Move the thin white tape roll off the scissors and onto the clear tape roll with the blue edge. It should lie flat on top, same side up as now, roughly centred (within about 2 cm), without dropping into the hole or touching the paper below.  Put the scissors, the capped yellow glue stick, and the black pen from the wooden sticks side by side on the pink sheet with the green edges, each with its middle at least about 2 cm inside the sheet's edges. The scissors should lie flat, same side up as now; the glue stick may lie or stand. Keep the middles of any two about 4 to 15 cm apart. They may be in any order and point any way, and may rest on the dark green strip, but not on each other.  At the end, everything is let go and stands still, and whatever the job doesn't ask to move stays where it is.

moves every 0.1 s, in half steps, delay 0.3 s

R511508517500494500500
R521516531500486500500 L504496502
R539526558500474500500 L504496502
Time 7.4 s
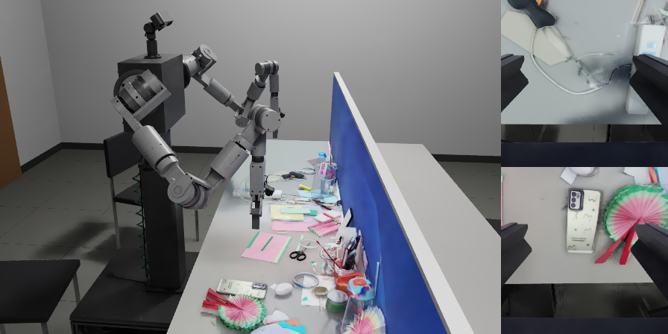C520 R504668575499600499489499401076e461632546 L533665811504600499491500400076e496635845

R553536580499466498500e540494533 L501498502
R559540594500462497500e546492540
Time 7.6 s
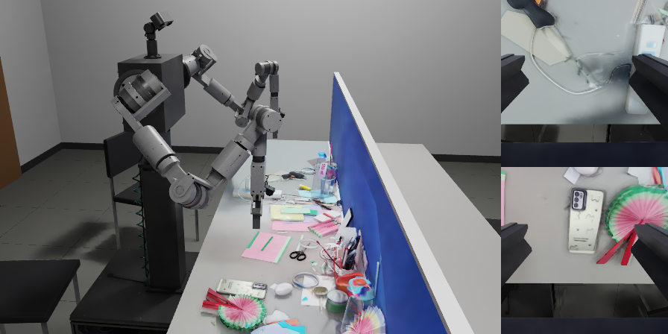C520 R505669577499600499492499400075e462632548 L533665811504600499491500400075e496635844

R563540596502460499500
R564542600500460500500
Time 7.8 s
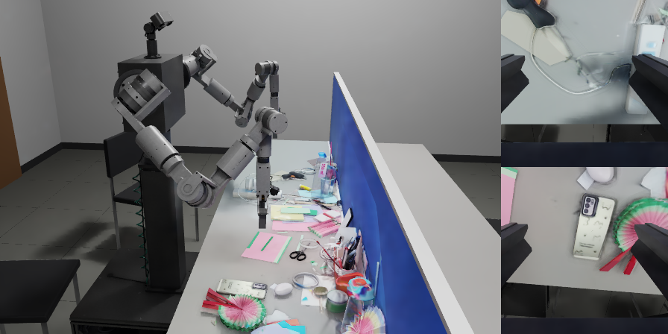C520 R510673585499600499503499400075e466632552 L533665811504600499491500400075e496635844

R564542600500460500500
R564542600500460497500
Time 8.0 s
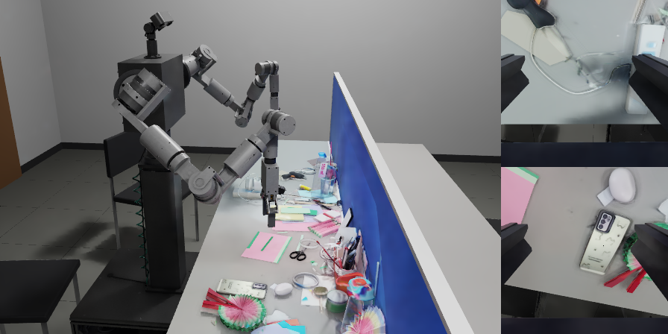C520 R516677595499600499519500402075e471632556 L533665811504600499490500400075e496635844

R562542598500460497500
R564542597500460500500
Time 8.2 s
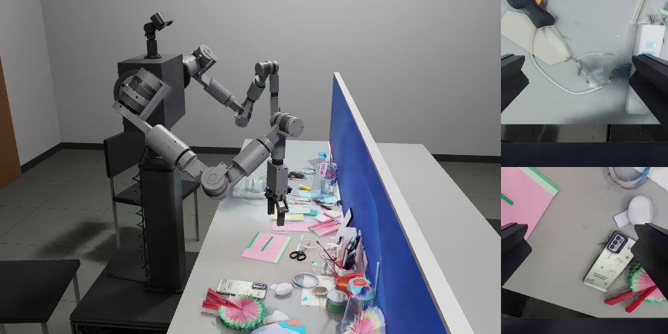C520 R522681606499600500534500406075e476631564 L533665811504600499491500400075e496635844

R565542599500462500500
R562542598500460497500
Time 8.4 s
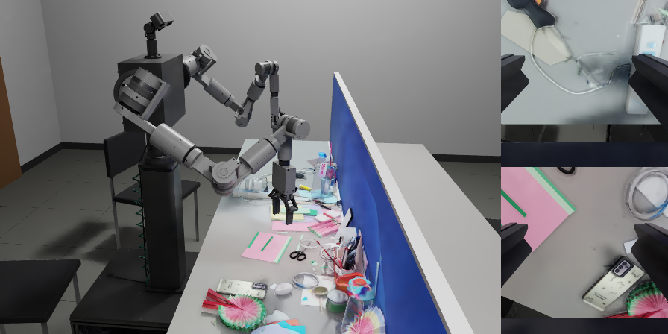C520 R529686617499600500548500412075e480630572 L533665811504600499491500400075e496635845

R562544598500456497500
R560552592500458500500e522476609
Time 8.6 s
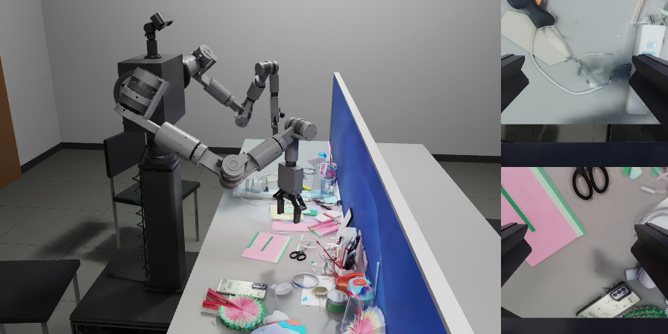C520 R536691628499600500561501421075e485628581 L533665811504600499491500400075e496635845

R557560588500462500500e516472616
R538560559499480498500
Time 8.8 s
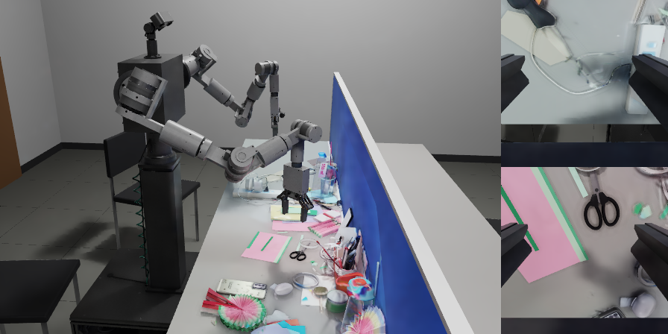C520 R542696638499600501573501432075e488626591 L533665811504600499491500400075e496635845

R521558531
R512550509
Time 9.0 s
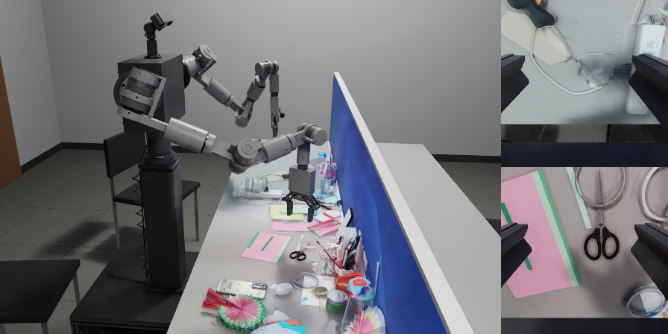C520 R548702648498600501583502445075e491623602 L533665811504600499491500400075e496635845

R503540498
R504520495
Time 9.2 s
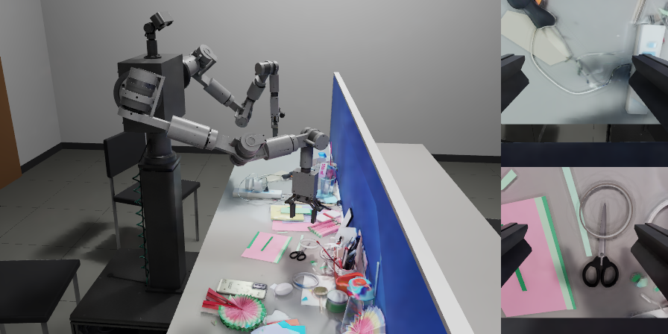C520 R551708655499600501586502449075e491621610 L533665811504600499491500400075e496635845

R505506496
R506502495
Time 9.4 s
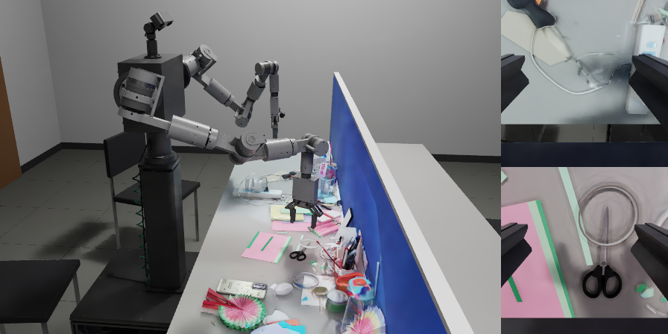C520 R552713655499600501586502449075e491621613 L533665811504600499491500400075e496635845

R506502495
R504502495
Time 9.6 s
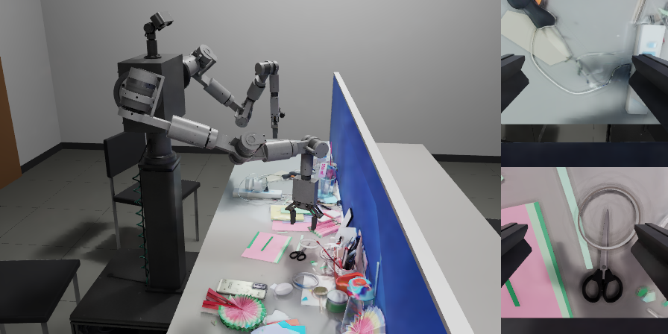C520 R552714656499600501586502449075e491621613 L533665811504600499491500400075e496635845

R504502495
R503502498
